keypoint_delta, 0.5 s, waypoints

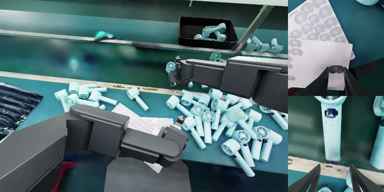R 182 585 425, 0 98 21, 100 -1 8, 52. L 102 576 100, 4 100 8, 86 1 -51, 27. Base. Camera 636, 0 87 50, 100 0 0

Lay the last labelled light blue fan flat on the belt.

R500499501504500501495501499 L458474492542480559544490541 B500500500
